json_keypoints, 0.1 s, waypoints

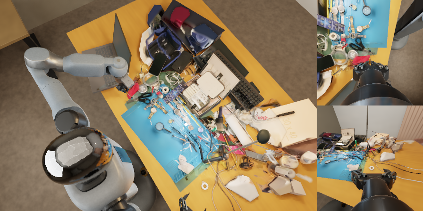R 300 -331 113, 78 22 -58, 25 -97 -3, 103. L 293 397 78, 0 0 -100, -99 -16 0, 9. Camera 154 -192 1352, 19 30 -94, 84 -53 0
{"right": {"points": [205.8, -356.7, 182.3, 284.6, -270.9, 114.3, 315.1, -390.2, 110.7]}, "left": {"points": [293.0, 397.4, 198.3, 278.6, 395.0, 78.3, 307.2, 399.7, 78.3]}}

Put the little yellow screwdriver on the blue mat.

{"left": {"points": [291.3, 357.0, 198.3, 281.2, 356.5, 78.3, 301.1, 358.0, 78.3]}}
